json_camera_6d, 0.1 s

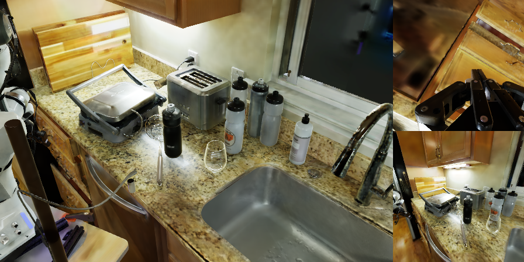R -677 57 1491, 41 57 71, -88 4 47, 0. Camera 830, 0 -82 -57
{"arm": {"position": [-0.677, 0.057, 1.491], "rotation": [-0.244, 0.820, -0.517, -0.881, 0.036, 0.472], "gripper": 0.000}}

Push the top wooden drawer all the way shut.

{"arm": {"position": [-0.684, 0.073, 1.533], "rotation": [-0.238, 0.873, -0.425, -0.850, 0.025, 0.526], "gripper": 0.000}}
